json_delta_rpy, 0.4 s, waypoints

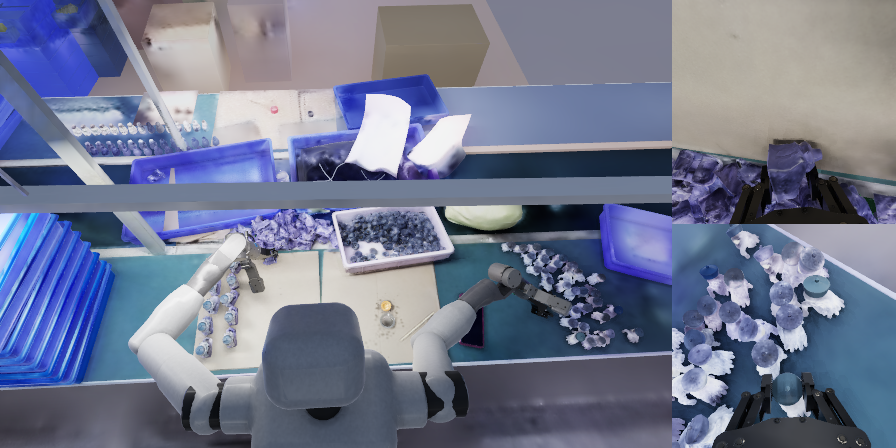R 282 -748 39, -25 -77 -58, -75 54 -39, 28. L 527 189 24, 33 -24 -91, -2 96 -26, 33. Camera -93 -19 1209, 53 -3 -85, -4 -100 0

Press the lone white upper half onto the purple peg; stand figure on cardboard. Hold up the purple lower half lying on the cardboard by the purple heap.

{"right": {"position": {"x": -2.4, "y": -0.5, "z": 0.9}, "rotation": {"roll": -0.1, "pitch": 0.2, "yaw": 0.0}, "grip": 0.00}, "left": {"position": {"x": -7.3, "y": 0.8, "z": 3.3}, "rotation": {"roll": 0.0, "pitch": -0.1, "yaw": 0.0}, "grip": 0.42}}
